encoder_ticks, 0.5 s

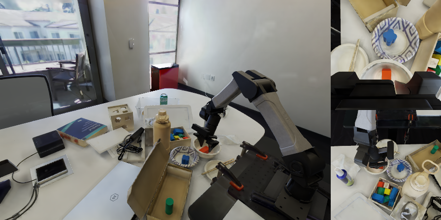R joints -20 144 91 -44 -22 -108, 395 -114 40, 1 39 -92, 100 -5 -1, 55. Camera 45 524 637, 65 -60 -47, -67 -74 3
1824,3691,3081,1549,1798,819,55

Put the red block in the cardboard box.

1836,3704,3067,1581,1799,843,45
